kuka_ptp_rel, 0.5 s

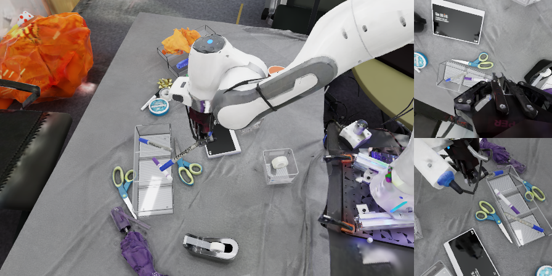R joints 21 16 -19 -117 11 135 -42, 605 40 218, 6 5 -100, -59 81 1, 13. Camera 472 571 1019, 12 -56 -82, -98 -21 0

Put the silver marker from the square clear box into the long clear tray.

PTP_REL {A1 3.80, A2 10.74, A3 2.07, A4 7.48, A5 2.67, A6 3.55, A7 17.34}
GRIP(0.0)
